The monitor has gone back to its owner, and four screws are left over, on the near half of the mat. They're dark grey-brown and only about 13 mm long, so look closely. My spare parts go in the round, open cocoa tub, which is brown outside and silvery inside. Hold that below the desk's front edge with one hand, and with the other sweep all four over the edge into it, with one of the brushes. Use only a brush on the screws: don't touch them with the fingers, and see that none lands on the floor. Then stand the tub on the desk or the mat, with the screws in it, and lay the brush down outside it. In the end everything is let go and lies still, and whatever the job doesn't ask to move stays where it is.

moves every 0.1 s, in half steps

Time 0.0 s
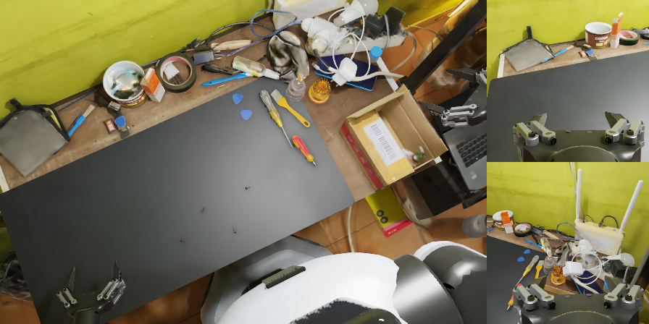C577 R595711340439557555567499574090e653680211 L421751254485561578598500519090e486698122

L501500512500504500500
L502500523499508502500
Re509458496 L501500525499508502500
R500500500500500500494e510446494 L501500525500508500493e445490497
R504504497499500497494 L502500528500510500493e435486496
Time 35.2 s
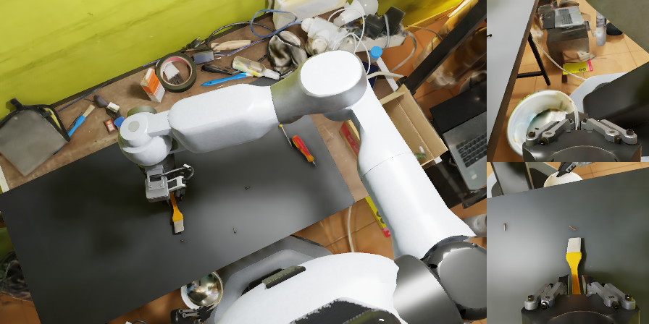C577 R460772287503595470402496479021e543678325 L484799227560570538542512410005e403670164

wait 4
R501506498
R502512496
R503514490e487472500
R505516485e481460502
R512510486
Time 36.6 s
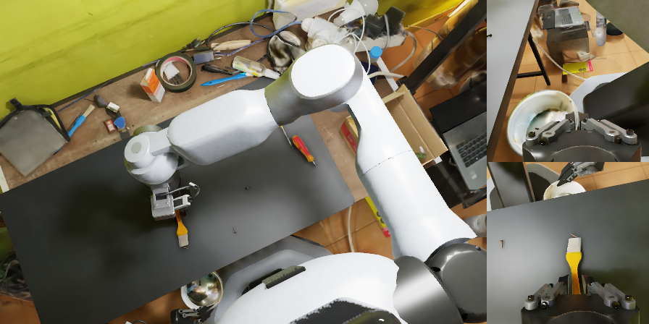C577 R463775277503595470402496479021e540669325 L484799227560570538542512410005e403670164

R513500470
R508500479e492484498
R508500479e490484497
R510500480
R512502472
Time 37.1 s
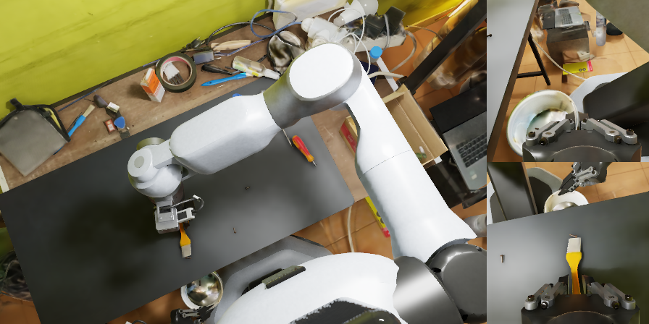C577 R465775271503595470402496479021e539668325 L484799227560570538542512410005e403670164

R512500472
R510500476
R510502476
R512502472
R513502469
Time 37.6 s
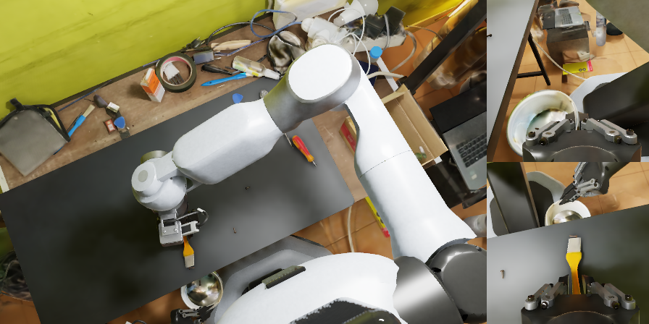C577 R467775265503595470402496479021e538668325 L484799227560570538542512410005e403670164

R513502470
R510502476
R509502478
R508500479
R510500480
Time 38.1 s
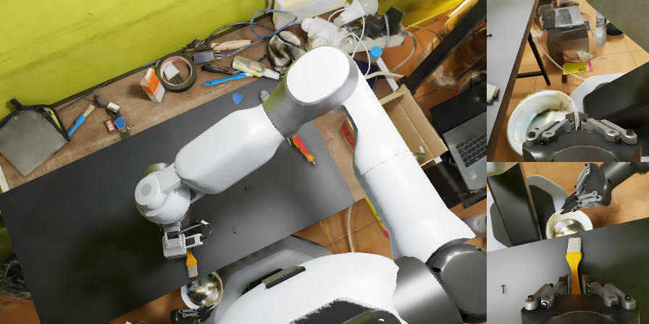C577 R469775260503595470402496479021e538669324 L484799227560570538542512410005e403670164

R509500482
R506502483
R505502485
R505500489
R505488489
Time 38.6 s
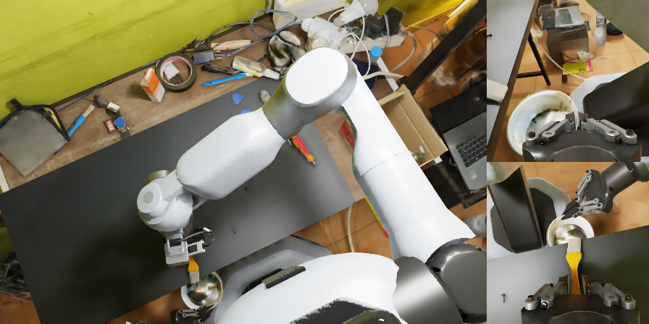C577 R471775256503595470402496478021e537669324 L484799227560570538542512410005e403670164

R506476487
R502472492
R501476498
R501486503
R501494503
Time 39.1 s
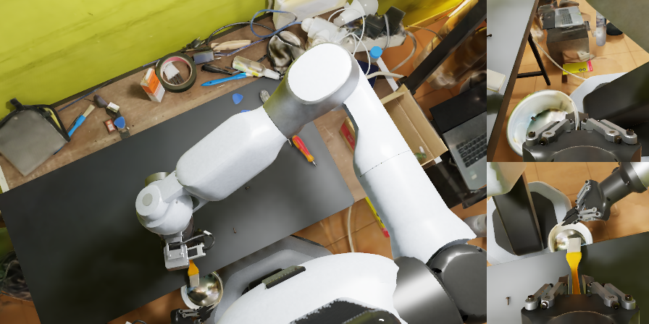C577 R471770255503595470402496478021e539666325 L484799227560570538542512410005e403670164

hold
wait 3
R514506530504504497500e514486507
R553518596506512496500e558454527
R596524662506524496500e609420541
R626516682504532496500e640404537
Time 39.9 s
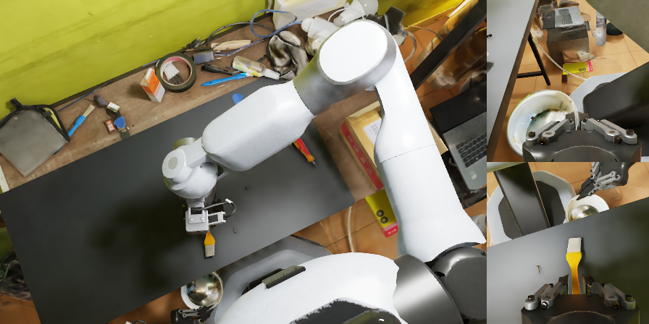C577 R484773277501596472400498491021e551656329 L484799227560570538542512410005e403670164

R620502649501532498500e632414521
R583496589500522500500e590442507
R538496532500510500500e538476501
R508498502
hold
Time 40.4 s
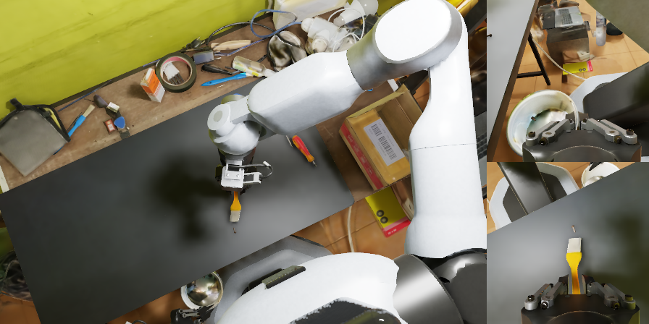C577 R498772293497596472400499504021e568645332 L484799227560570538542512410005e403670164

hold
hold
L514502507e502510501
L550506525e504538504
L592504544e512568508
L615494553e516582513
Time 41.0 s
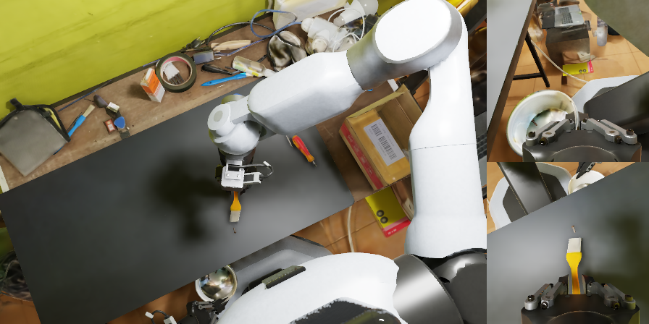C577 R498772293497596472400498504021e568645332 L493801231559571538542512410005e404677165

L606486548e518576513
L571486533e513550511
L531492513e506520505
L505498503
hold
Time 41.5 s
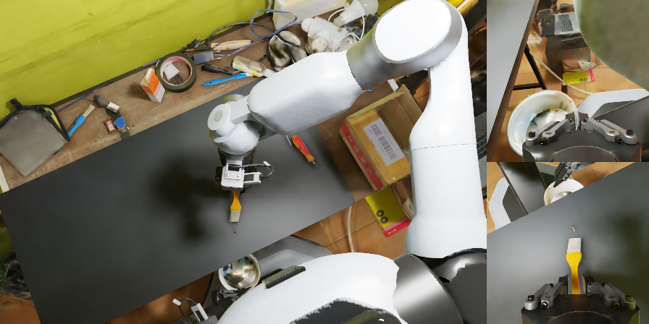C577 R498772293497596472400498504021e568645332 L508799238560570538542512410005e407688167

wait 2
R499506497
R497512496500498500500
R499516488
R499518484500496500500
R503512477
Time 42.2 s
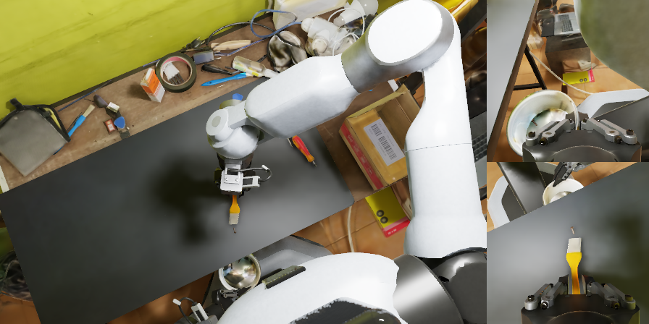C577 R497775291497596472400498503021e566647332 L508799238560570538542512410005e407688167

R504506470
R504502469
R504500466
R502500465e501516503
R503500463e501520503
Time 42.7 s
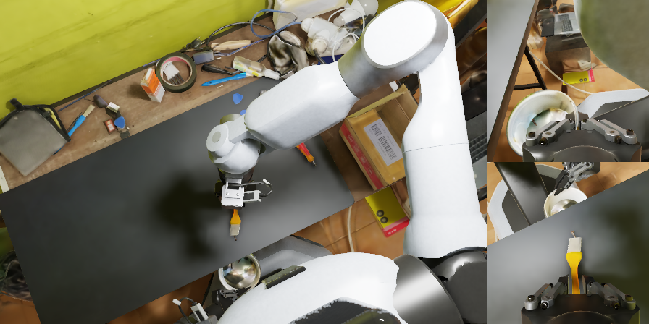C577 R497775285498596473400498502021e565648332 L508799238560570538542512410005e407688167

R504500464
R502500474
R500500473
R502498470
R502498465
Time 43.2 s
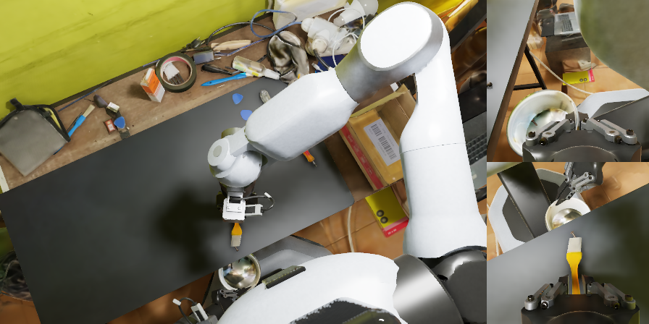C577 R498775278498596473400498502021e564650332 L508799238560570538542512410005e407688167

R501500467e499520502
R501500471e501522503
R503498472
R503498477
R503500477
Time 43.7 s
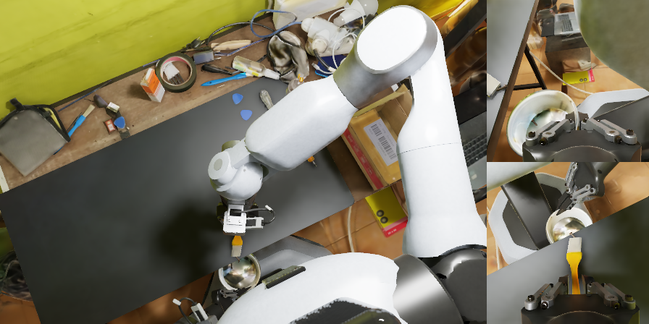C577 R499775272498596472400498502021e563653332 L508799238560570538542512410005e407688167

R502500479
R501498480
R500498482e504518502
R500498487e505520503
R501486485
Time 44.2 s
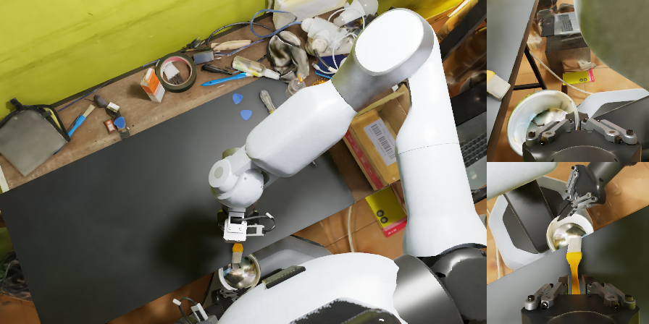C577 R499775268498596472400498502021e563655332 L508799238560570538542512410005e407688167

R501474485
R500472491
R499476497
R500486500
R500494500
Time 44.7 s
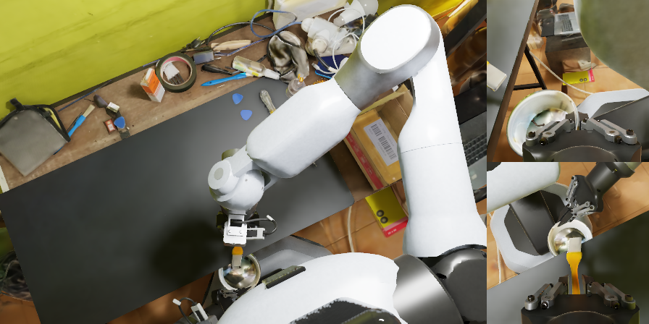C577 R499770267498596472400498502021e565653332 L508799238560570538542512410005e407688167

hold
hold
R498500521500504500500e513498502
R497508581500510500500e540492504
R503514656503518499500e572486504
R522516710505526498500e591484501
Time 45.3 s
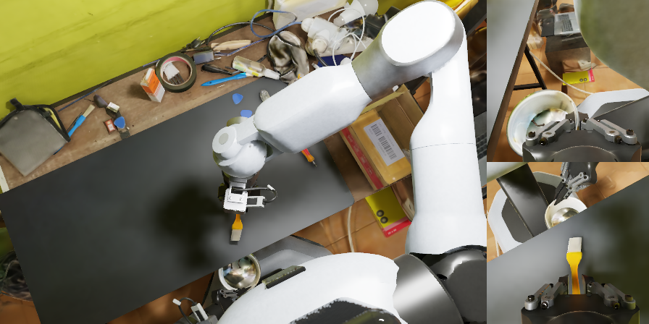C577 R500771287496596472400498510021e573652333 L508799238560570538542512410005e407688167

R547510720504526500500e598484495
R563506692504522500500e585488491
R551502626504514497500e553492493
R523502552503506499500e520498496
R504502511
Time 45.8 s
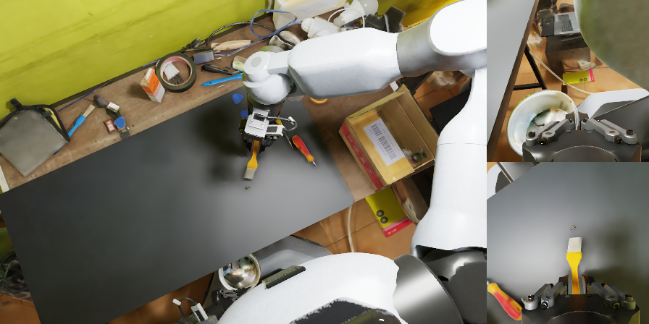C577 R509772319492596475403498522021e589649332 L508799238560570538542512410005e407688167

hold
hold
hold
R500506500
R499512497
R499516488
